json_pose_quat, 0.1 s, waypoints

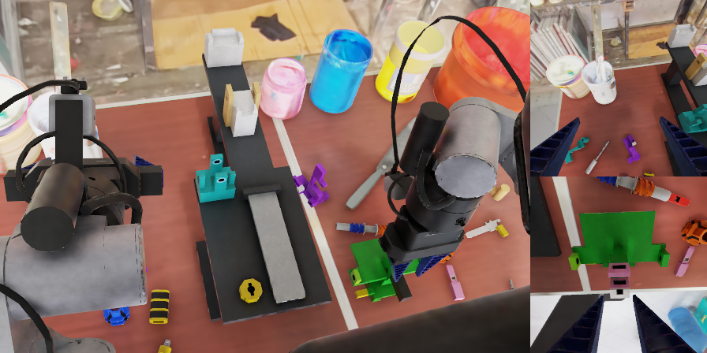R 255 -209 106, -13 0 -99, -1 -100 0, 38. L 440 229 280, 81 -10 -57, -14 -99 -3, 103. Camera 38 198 856, 49 -26 -83, -28 -95 14
{"right": {"position": [0.255, -0.209, 0.106], "rotation": [0.001, -0.998, 0.006, 0.063], "gripper": 0.038}, "left": {"position": [0.440, 0.229, 0.280], "rotation": [0.019, 0.884, -0.067, 0.462], "gripper": 0.103}}

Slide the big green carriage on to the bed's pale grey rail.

{"right": {"position": [0.253, -0.212, 0.093], "rotation": [0.002, -0.998, 0.008, 0.063]}}
